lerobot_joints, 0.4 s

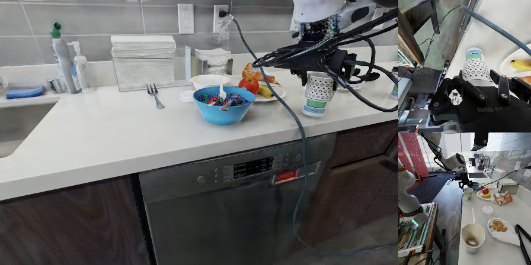R joints -11 6 39 -131 -41 113 132, 462 96 95, 5 -58 -81, 99 16 -5, 75. Camera 197 662 248, 73 -46 -50, -54 -84 0
{"j1.pos": -11.3, "j2.pos": 6.4, "j3.pos": 38.8, "j4.pos": -130.6, "j5.pos": -41.4, "j6.pos": 113.2, "j7.pos": 131.6, "grip.pos": 85}

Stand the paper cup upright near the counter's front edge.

{"j1.pos": -11.6, "j2.pos": 6.5, "j3.pos": 38.8, "j4.pos": -129.0, "j5.pos": -43.2, "j6.pos": 109.6, "j7.pos": 133.3, "grip.pos": 85}
